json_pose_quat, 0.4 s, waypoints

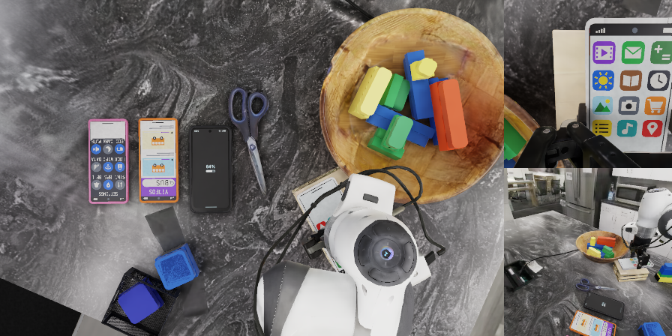R 428 27 100, -4 -4 -100, -67 74 0, 76. Camera 499 204 972, -1 -1 -100, 25 -97 0
{"arm": {"position": [0.428, 0.027, 0.100], "rotation": [0.024, 0.358, -0.933, 0.011], "gripper": 0.076}}

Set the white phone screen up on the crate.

{"arm": {"position": [0.432, 0.025, 0.081], "rotation": [0.004, 0.358, -0.934, 0.003], "gripper": 0.036}}
